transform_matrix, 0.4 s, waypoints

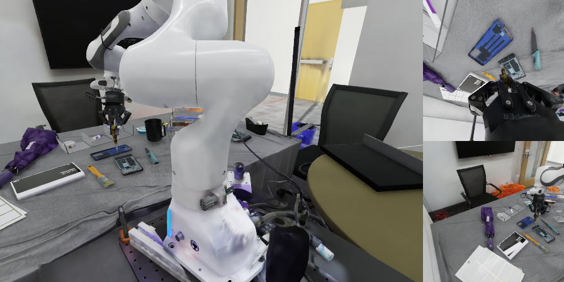R 601 3 118, -30 25 -92, -66 -75 1, 18. Camera -315 224 433, 72 -58 -38, -63 -78 0
matrix: 0.691 -0.657 -0.302 0.601 -0.607 -0.754 0.250 0.003 -0.392 0.011 -0.920 0.118; gripper: 0.018

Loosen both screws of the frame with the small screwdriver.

matrix: 0.036 -0.999 -0.030 0.585 -0.926 -0.045 0.375 0.012 -0.375 0.014 -0.927 0.125; gripper: 0.000
